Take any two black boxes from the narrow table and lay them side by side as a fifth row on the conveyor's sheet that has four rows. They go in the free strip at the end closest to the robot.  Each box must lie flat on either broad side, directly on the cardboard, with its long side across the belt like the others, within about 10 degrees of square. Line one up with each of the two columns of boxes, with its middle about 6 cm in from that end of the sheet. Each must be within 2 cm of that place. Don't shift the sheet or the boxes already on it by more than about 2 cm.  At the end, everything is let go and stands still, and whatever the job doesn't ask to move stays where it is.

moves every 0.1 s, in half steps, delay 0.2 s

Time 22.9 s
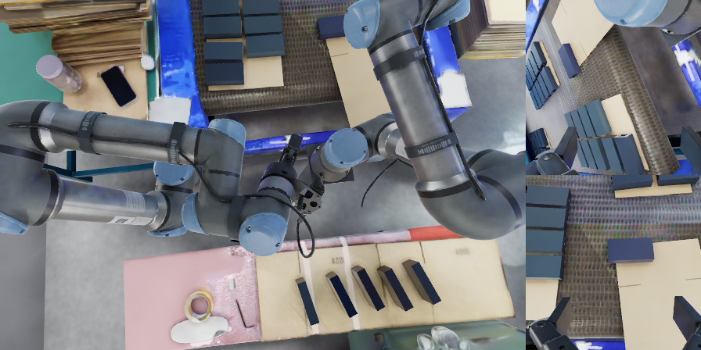C580 R570659407495588547599499511087 L519677300523570567470571437087

L508504492498502500500
L532520468493508506500
L563544433486518511500
L593572391479526517500
L609598353474534520500
L615624315470540523500
L608648284467544528500
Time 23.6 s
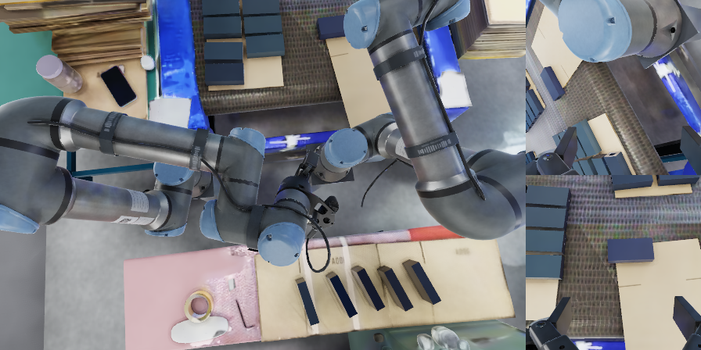C580 R570659407495588547599499511087 L534688283525579555455560434087

L590668259466548530500
L553614341478530521500
L533622333478532521500
L520642313477534524500
L514628331478530521500
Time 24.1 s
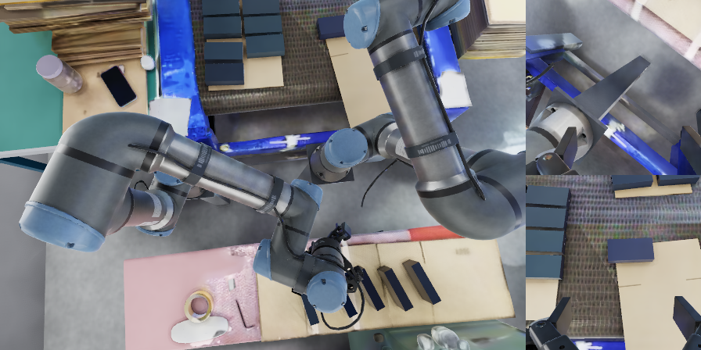C580 R570659407495588547599499511087 L551721236520594527424533443087

L495628341480528521500
L480634338480528521500
L464678293475538526500
L452650330479530523500
L454616375484522518500
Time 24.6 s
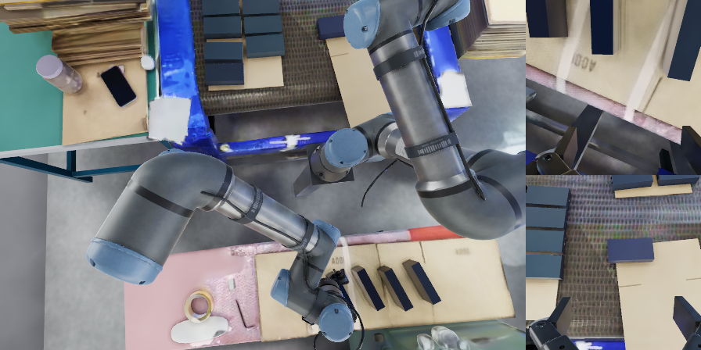C580 R570659407495588547599499511087 L548755195506600506408508461087

L469572423490514512500
L486534466495506505500
L498508490
hold
hold
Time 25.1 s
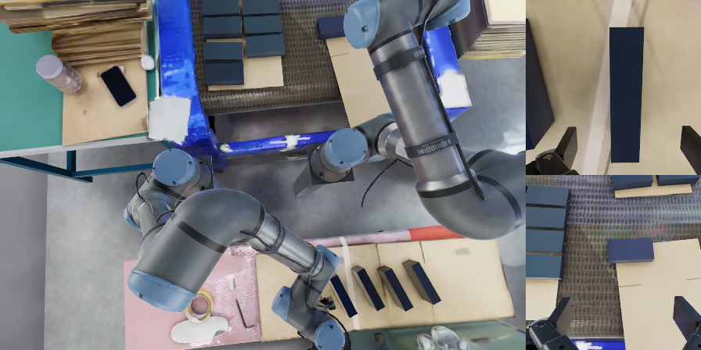C580 R570659407495588547599499511087 L543767182500600500405500468087

hold
L503526493
L509576475
L510600469
L505568478
L501522494
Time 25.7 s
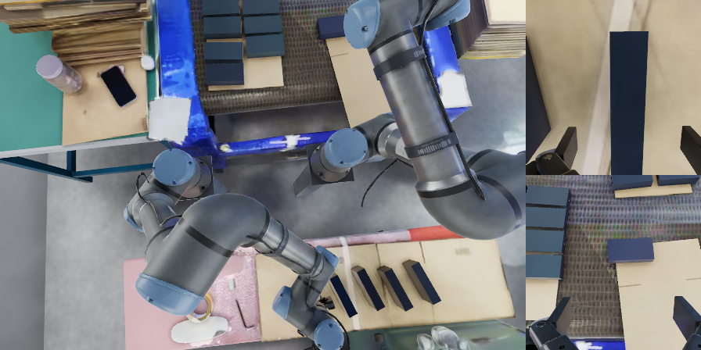C580 R570659407495588547599499511087 L544779179500600500405500468087

hold
hold
hold
L500498498500502500460
L500498498500502500460
L500500498500502500460
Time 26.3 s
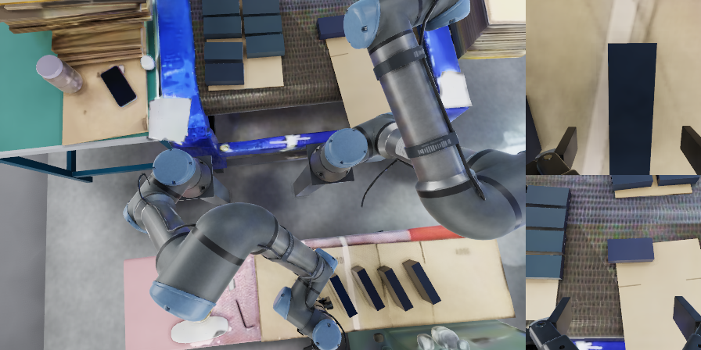C580 R570659407495588547599499511087 L544780178500600500405499469076

L500500500500500500460
L500500500500500500460
L500500500500500500460
L500500500500500500464
L500500500500500500464
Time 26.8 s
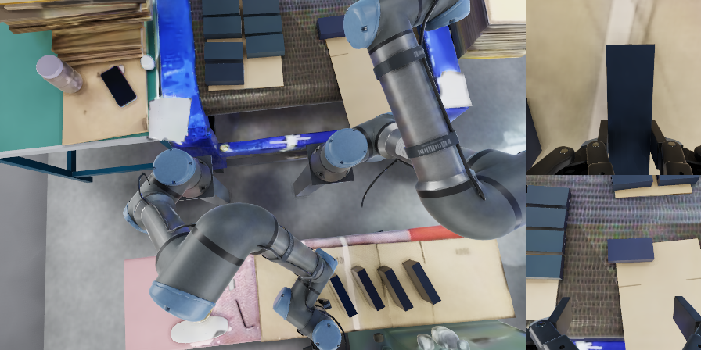C580 R570659407495588547599499511087 L544780178500600500405499469035

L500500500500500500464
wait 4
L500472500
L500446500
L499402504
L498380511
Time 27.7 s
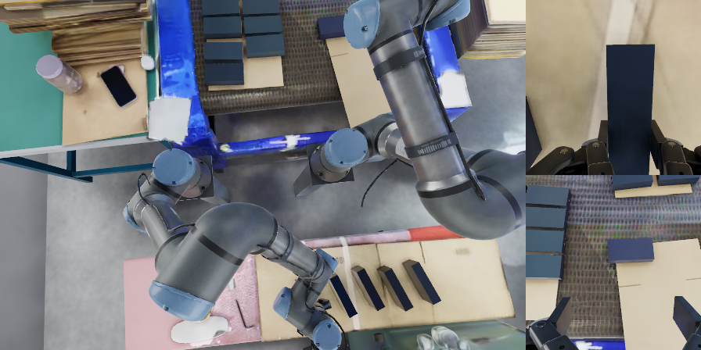C580 R570659407495588547599499511087 L544775178499600500405499469035

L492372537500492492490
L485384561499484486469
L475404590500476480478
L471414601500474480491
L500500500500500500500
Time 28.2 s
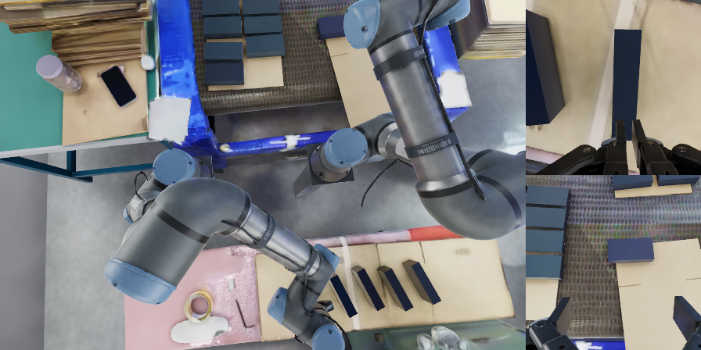C580 R570659407495588547599499511087 L542751187506600500408506462000

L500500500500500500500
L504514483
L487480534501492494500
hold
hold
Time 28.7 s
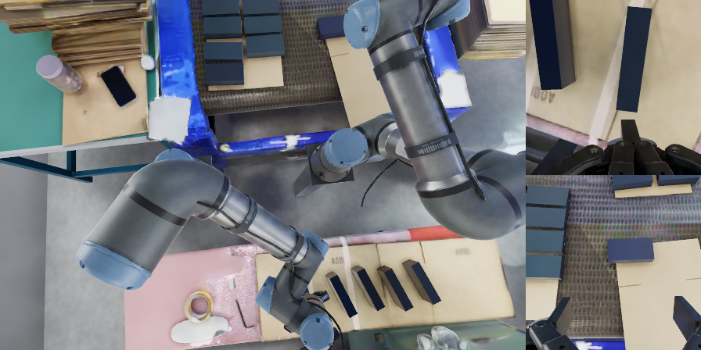C580 R570659407495588547599499511087 L540747192510600500410509458000

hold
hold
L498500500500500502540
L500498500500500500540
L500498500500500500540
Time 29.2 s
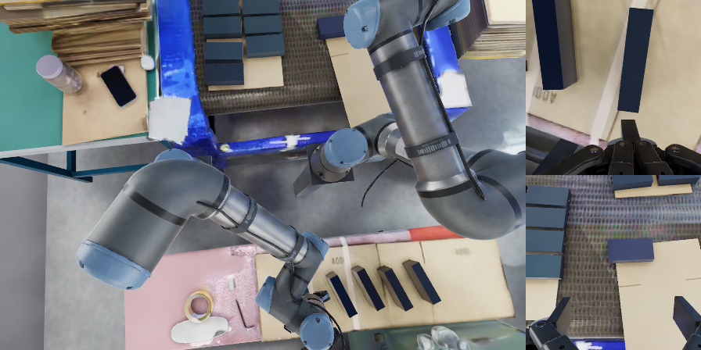C580 R570659407495588547599499511087 L540748192510599500410509458002

L502498500500500500540
L500498500500500500540
L500498500500500500540
L500498500500500500534
L500498500500500500521
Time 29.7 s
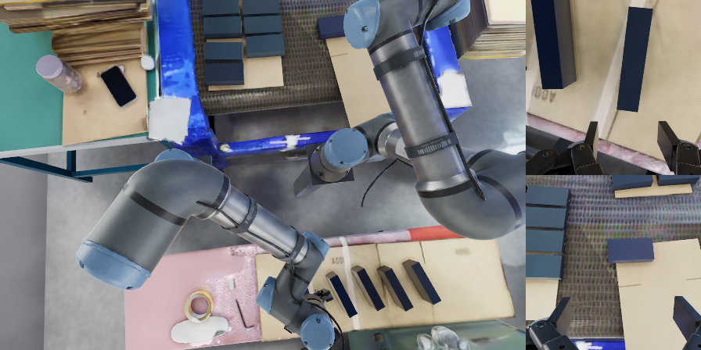C580 R570659407495588547599499511087 L540747192510600500410509458066

L500500500500500500508
hold
hold
hold
hold
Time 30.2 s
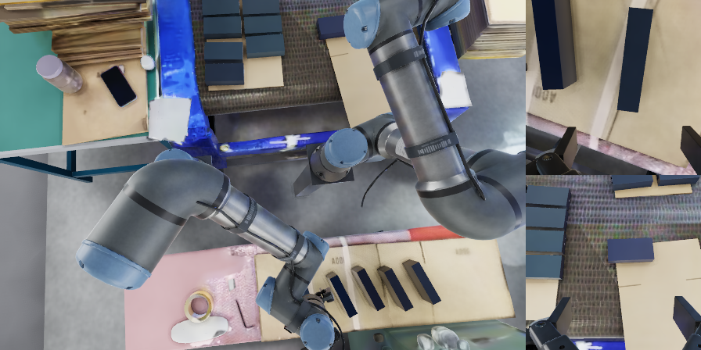C580 R570659407495588547599499511087 L540747192510600500410509458087

L506524489501504504500
L516578460501514512500
L521632436500522518500
L516630441500522518500
L506574470500512510500
L502522489
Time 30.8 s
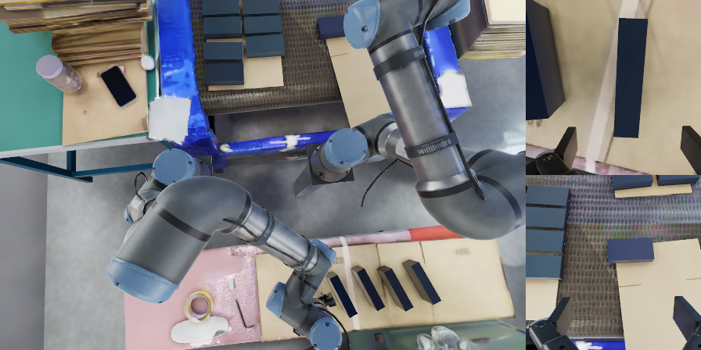C580 R570659407495588547599499511087 L543765184501600500406501467087

hold
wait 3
L502528491
L505576476
L506598472
L504566481
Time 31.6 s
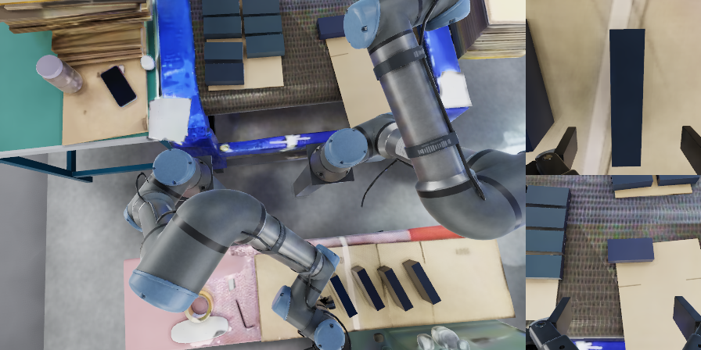C580 R570659407495588547599499511087 L544775180499600500405500469087

L503520493
hold
hold
hold
L500500500500500500460
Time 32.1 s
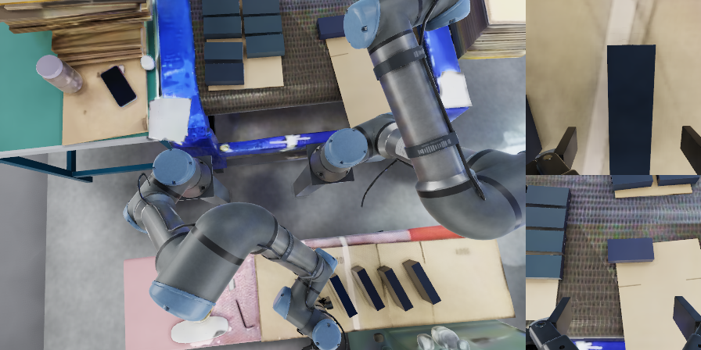C580 R570659407495588547599499511087 L544780179500600500405500469087

L500500500500500500460
L500500500500500500460
L500500500500500500460
L500500500500500500460
L500500500500500500460
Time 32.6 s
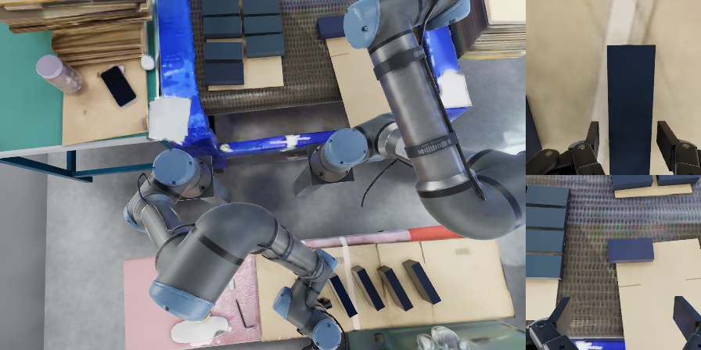C580 R570659407495588547599499511087 L544780179500600500405500469039

L500500500500500500464
L500500500500500500464
L500500500500500500464
hold
hold
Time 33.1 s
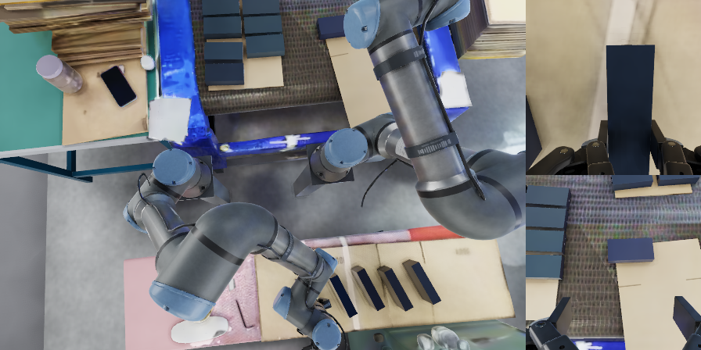C580 R570659407495588547599499511087 L544780179500600500405500469035

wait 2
L500474500
L500446500
L499402504
L498378509
L492372537498492492490
L487382560498484484490
L475402592500476480490
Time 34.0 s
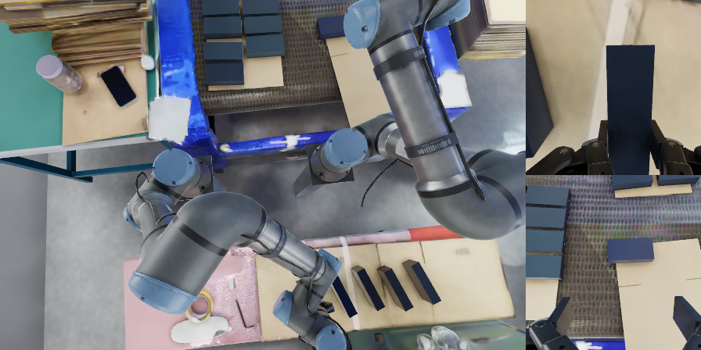C580 R570659407495588547599499511087 L543758182502600500406501467035

L473412598499474478490
L469422609499474478490
L469426609501474477490
L469426611502476479490
L469428611503476479490
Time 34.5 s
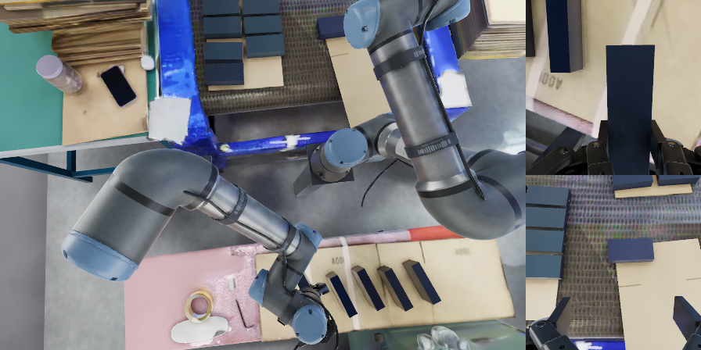C580 R570659407495588547599499511087 L537741202517599501414515451035

L470426613503476479490
L467428612505476478490
L470426613505476478490
L467428612506476480490
L468428614508476480490
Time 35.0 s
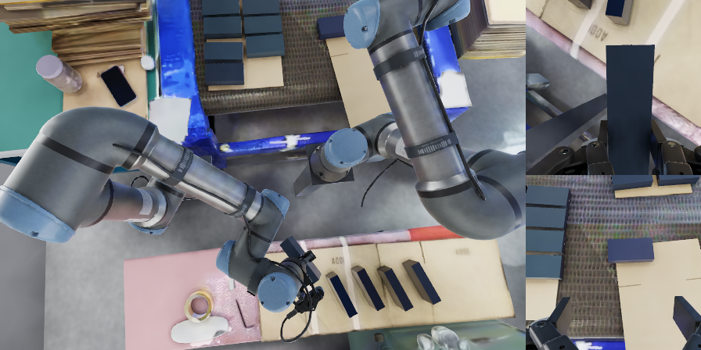C580 R570659407495588547599499511087 L530725227532594509428530437035

L466428612508478482490
L466428614510478481490
L466428614510478481490
L466430614510478481490
L466430612511478483490
